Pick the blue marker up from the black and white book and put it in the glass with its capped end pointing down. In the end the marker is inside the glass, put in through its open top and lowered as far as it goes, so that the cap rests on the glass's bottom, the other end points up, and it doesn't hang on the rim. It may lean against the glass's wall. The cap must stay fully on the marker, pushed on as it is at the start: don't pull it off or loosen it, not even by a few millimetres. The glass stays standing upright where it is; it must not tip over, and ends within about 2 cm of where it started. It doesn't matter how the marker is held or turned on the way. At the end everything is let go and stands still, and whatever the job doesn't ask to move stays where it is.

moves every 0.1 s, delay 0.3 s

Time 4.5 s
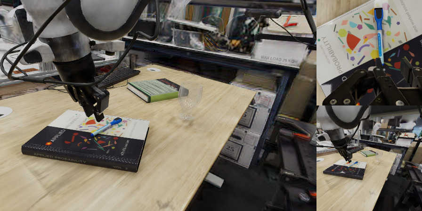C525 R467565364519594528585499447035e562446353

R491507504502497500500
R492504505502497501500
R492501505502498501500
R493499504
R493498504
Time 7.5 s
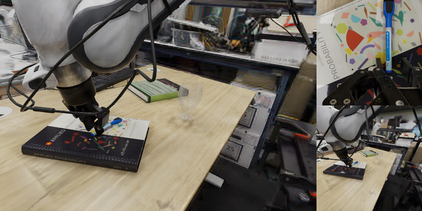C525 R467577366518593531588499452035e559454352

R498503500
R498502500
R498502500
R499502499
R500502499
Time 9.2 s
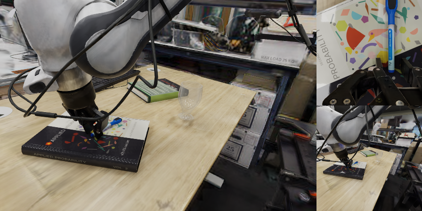C525 R466579366517594531588500452034e559455352

R502500500500500499491
R502500500500500499491
R502500500500500499491
R502500500
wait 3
R503487500
R504474501499499500491
R507454504493497501491
R510435505487495503491
R517424509480492504491
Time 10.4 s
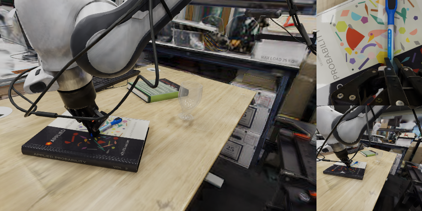C525 R466578366517594531588500452008e560454353

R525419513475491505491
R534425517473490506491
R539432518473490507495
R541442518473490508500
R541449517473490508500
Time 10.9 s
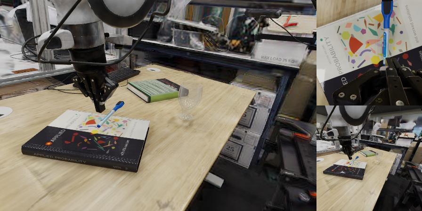C525 R472556371512598512591493459000e570436363

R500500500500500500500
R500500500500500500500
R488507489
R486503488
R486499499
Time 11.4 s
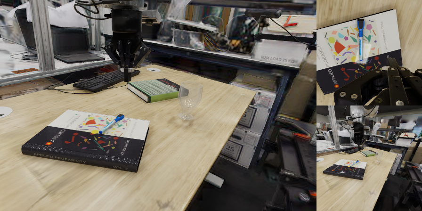C525 R485543380510599492594488467000e585422373

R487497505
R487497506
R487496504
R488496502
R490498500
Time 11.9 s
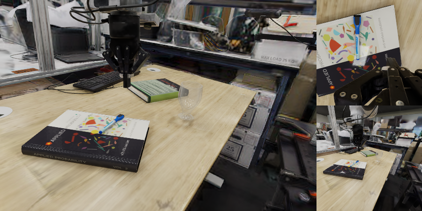C525 R485545376510599492594488468000e583423372

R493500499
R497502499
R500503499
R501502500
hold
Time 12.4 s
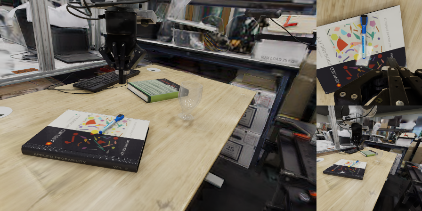C525 R482544377508599493594490468000e583423372

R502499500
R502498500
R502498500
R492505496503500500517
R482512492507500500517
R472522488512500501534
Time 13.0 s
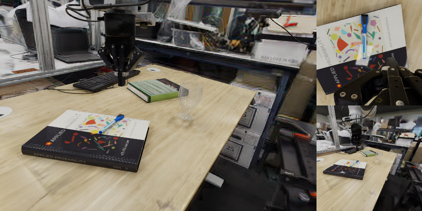C525 R482545377509599492594489467000e581425371

R465531485514500502523
R469529487511500502518
R470533490512500503507
R471536494513500503500
R475531497511500503500
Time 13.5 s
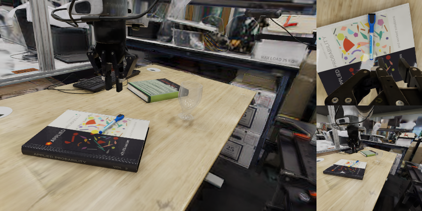C525 R476549373509600504594493466031e577428368

R478537495509500503500
R481538496506500502500
R485532499504500502500
R489531500502500502500
R491527501
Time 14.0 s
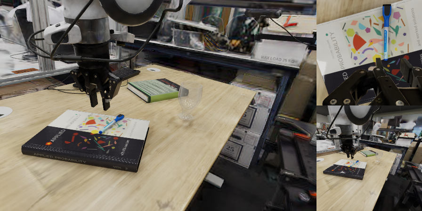C525 R469561370508598518594499465034e568437361

R494524501
R495517500
R496515500
R496513499
R496512499
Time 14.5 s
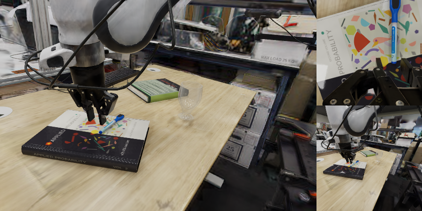C525 R467572370508597521593500464034e564445360

R496512499
R496511499
R497511500
R497511500
R497510500
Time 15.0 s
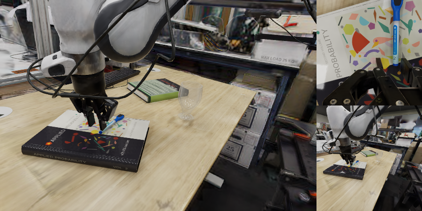C525 R467575369508597521593500464034e563447360

R496507500
R496505499
R496503499
R496503499
R496503499
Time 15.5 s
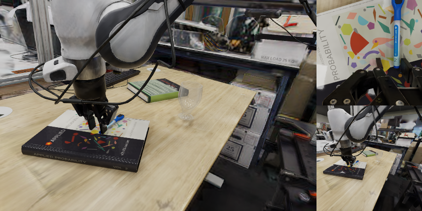C525 R467578370508597521593500464034e563448360

R497503500
R499502500
hold
hold
hold
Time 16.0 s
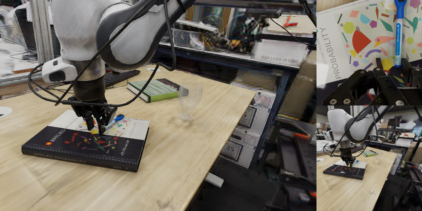C525 R466578369507598521594501465034e562449360

hold
R504498500
R507497501500501498500
R510497501
R513497501
R515498501
R516498500
R515498500
R514499500
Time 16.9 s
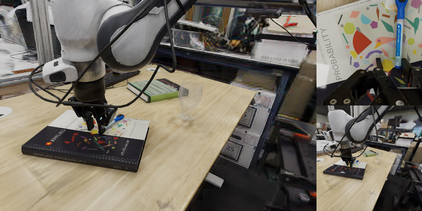C525 R466579370506598521593502464034e562449360

R514499500
R514499500
R514499500
R514499500
R514499500
R512499500
R507499500
R503499500
hold
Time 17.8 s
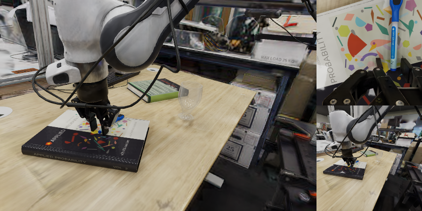C525 R470579370508597521593500464034e563448360

R497498499
R496498499
R496498499
R496498499
R496499499
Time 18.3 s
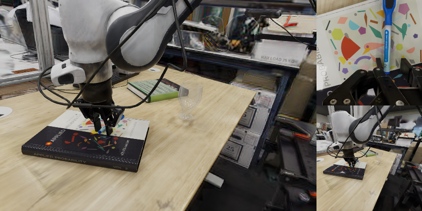C525 R471579370508597521593500464034e564446361

R497499499
R497499499
R497499499
R498500500
R498500501
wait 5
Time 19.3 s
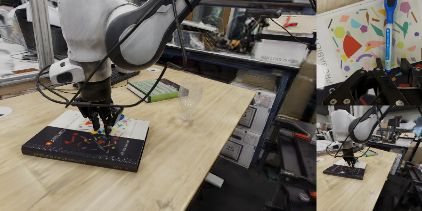C525 R470578370508597521593500464034e564446361

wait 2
R500504500
R499506500
R499506500
R498506500
R498505500
R498504500
R498503500
R498503500
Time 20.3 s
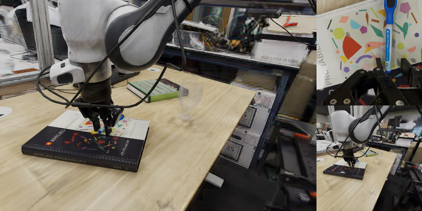C525 R471579370508597521593500464034e563447361

R498503500
R499503499
R499503499
R500503499
R500503499
R500503499
R500503499
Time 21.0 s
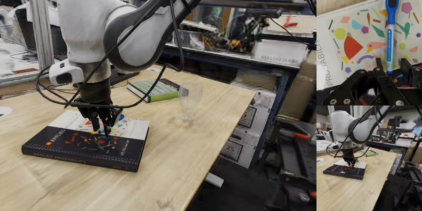C525 R470579370508597521593500464034e563447361

R500503499
R500503499500500500465
R500503499500500500465
R500503499500500500465
R500503499499500500480
R501500500499500500491
R501500500499500500491
R501500500499500500491
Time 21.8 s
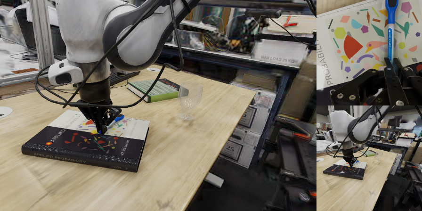C525 R470579370509597521593500464009e563447361

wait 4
R502487500
R502474500
R506455502493498501491
R511436505487496502491
R521421511481495503491
R525432512486496502491
R536432513485495501491
R543438510483494501491
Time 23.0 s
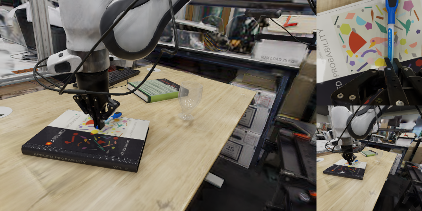C525 R468573370506599513594499466008e566444364

R548438508479493501491
R552438514478492502491
R556441518477492502491
R558446519477492502491
R558452517477492502491
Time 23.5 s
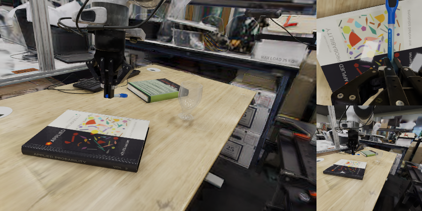C525 R474552376501599487596495473008e579431376

R556459515479493502491
R553464513480493502491
R544472507485494501491
R543474506485494501491
R542475506484494501491
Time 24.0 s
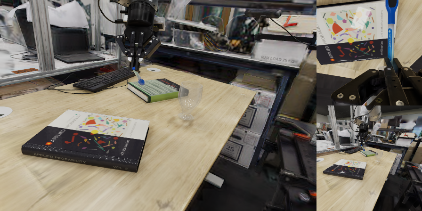C525 R492534388499589454599493484008e596424388

R537477504485495501491
R538477510484495501491
R538478513482495502491
R533480512483495502491
R533482514482496502491
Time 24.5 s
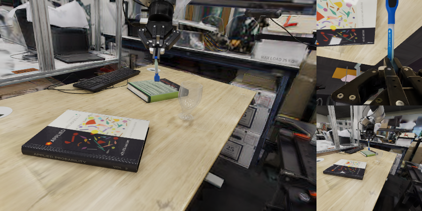C525 R504528393500579439599493492008e604424394

R534484515481496502491
R533485514482496502491
R535487517482496502491
R534490517483496502491
R532492516484496502491
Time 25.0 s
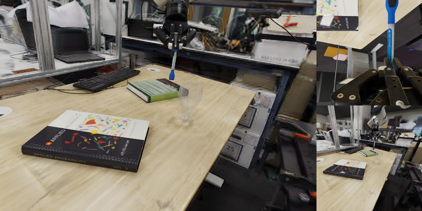C525 R519523401503564423600495500008e611429401

R526493513487497501491
R521496510490497501491
R517497507493497500491
R515498505495497499491
R514498504497498499491
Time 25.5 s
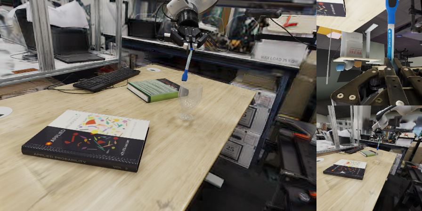C525 R531522408504549413600500504008e615436408

R514498503498498498491
R514497503498498498491
R514497502498497498491
R514498503498497498491
R513498502499497498491
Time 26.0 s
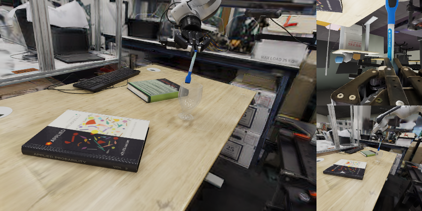C525 R534524411504544410600501505008e616441411

R510498501499497498491
R509497500500497498491
R508496499501497498491
R507496499501498498491
R508496499501497497491
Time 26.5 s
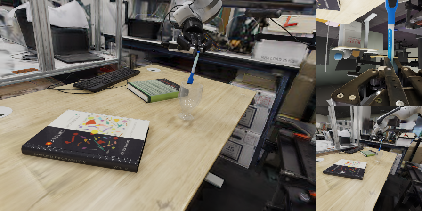C525 R536524412504541409600502505008e617442412

R507496499502498497491
R505497499502498498491
R503497499
R502497499
R501498499
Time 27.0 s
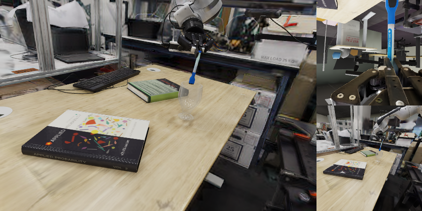C525 R538524412505541409600501507008e616443412

R500499498
R500500498
R501501497
R501502498
R502502498
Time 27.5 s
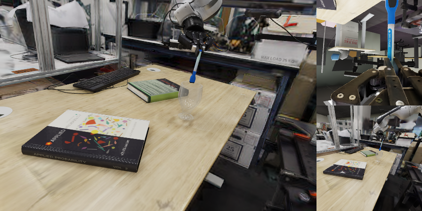C525 R538523412507542410600501508008e616442411

R502502499
hold
hold
hold
hold
hold
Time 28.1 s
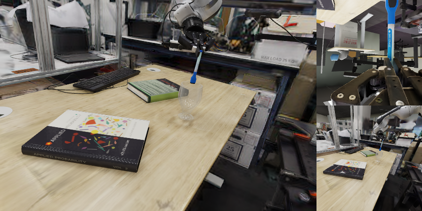C525 R538523412507542410600500508008e616442411

hold
hold
hold
hold
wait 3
R500514499
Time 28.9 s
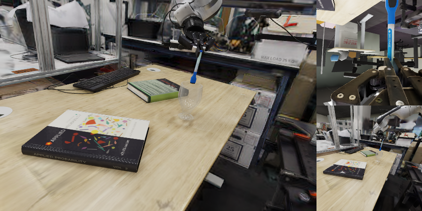C525 R538523412507543410600500508008e616441411

R501529499
R501528499
R500534499
R498535499
R497536500499498502491
R497528500499498502491
R496525501499498502491
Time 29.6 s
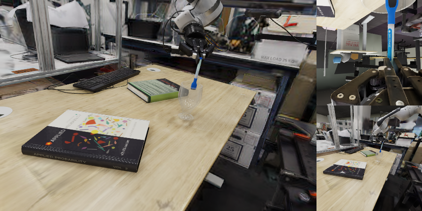C525 R539531411506543410600498505008e616443412

R496522502499497503491
R496521503499497503491
R496520503499497503491
R495519504500497503491
R495518505500498503491
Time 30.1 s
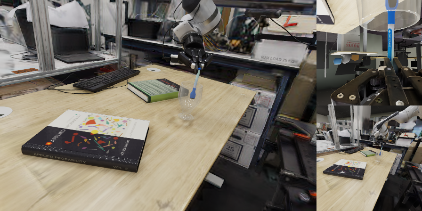C525 R540538411505542410600497505008e616447413

R494518505500498503491
R495518505499498502491
R495516504499497502491
R494513504499497502491
R494511505499497503491
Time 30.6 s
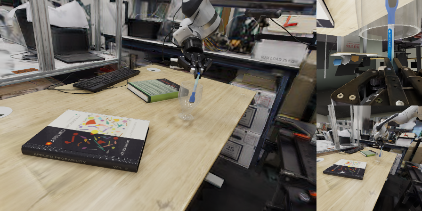C525 R540542410505543410600498505008e615448414

R494509505500497503491
R494508506500497503491
R495508506500498503491
R494507505
R496505505
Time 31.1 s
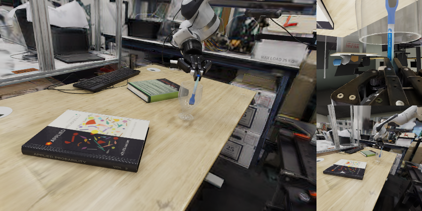C525 R540544410506543410600498506008e614450414

R498502505
R500498504
R501496503
R501496501
R501497499
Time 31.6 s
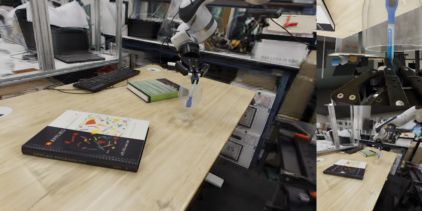C525 R538546411506542410600500507008e613453415

R501498498
R501498498
R501498498
R501498498
R501498498
R501498498
R502499498
R502499498
R502499498
R502501499
R502504500
R502506502
R502508502
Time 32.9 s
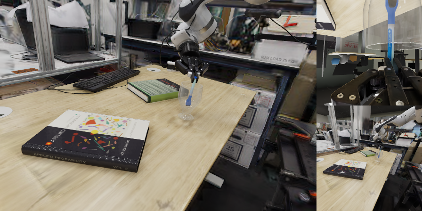C525 R538545412506542410600501507008e613453415

R501509503
R501510503
R500511502
R499511502
R498510501499500500516
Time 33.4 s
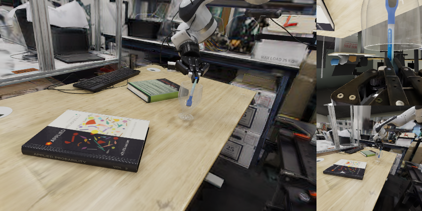C525 R539546412507542410600500507008e613453415

R497510501499500500516
R497510501499500500516
R497509501499500500508
R497509502
R497508502
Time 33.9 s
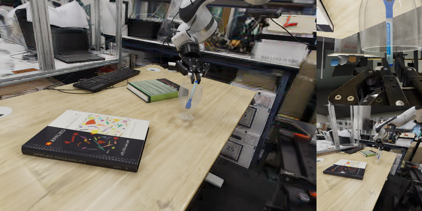C525 R539546412507543410600499508020e613453415

R497506503
R496504504
R497501504
R498499503
R500498501
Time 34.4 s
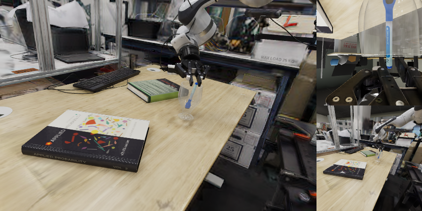C525 R539549411507542409600499508024e613455415

R501491506
R501484511
R500472522500500500528
R498461530501501500528
R496453537501501500540
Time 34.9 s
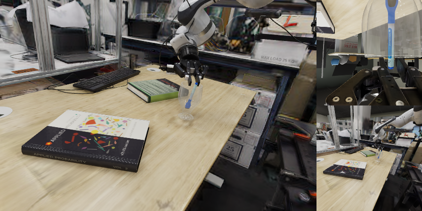C525 R539548413507542409600500508024e612456415

R494448540501501500540
R493461528500502499539
R491477516500502499527
R491493504498503499515
R492501498497503498500
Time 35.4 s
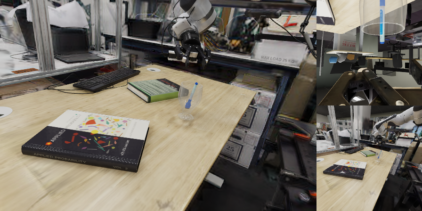C525 R540534425508543410600501509066e611457415

R494502496497503498500
R495500497498503498500
R495497498498503499500
R496495499
R496494499
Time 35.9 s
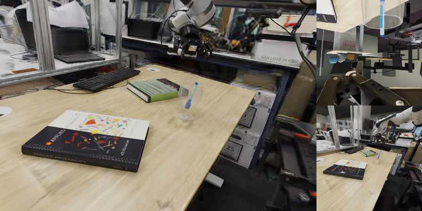C525 R539531427508543410600500509087e609458414

R498495500
R500497499
hold
hold
hold
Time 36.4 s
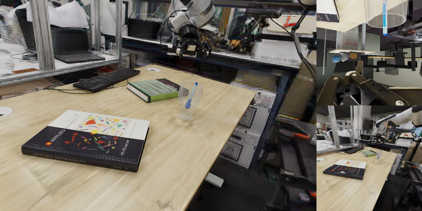C525 R537530427507542409600500507087e608459414

hold
hold
hold
R501501498
R501501498
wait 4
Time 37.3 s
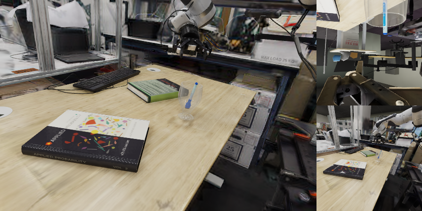C525 R537530427506542409600500507087e609459415

hold
hold
hold
hold
hold
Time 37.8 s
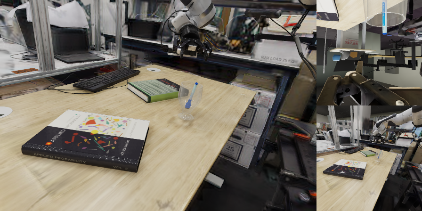C525 R538530427506541409600500507087e609459415

hold
hold
hold
hold
hold
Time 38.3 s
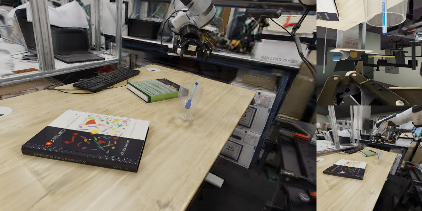C525 R538530427506541409600500507087e609459415

hold
hold
hold
hold
hold
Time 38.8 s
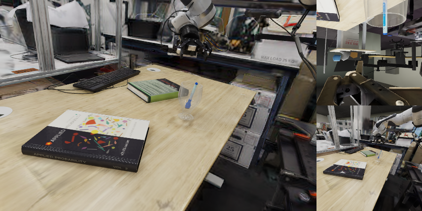C525 R537531427506541409600500507087e609459415

done
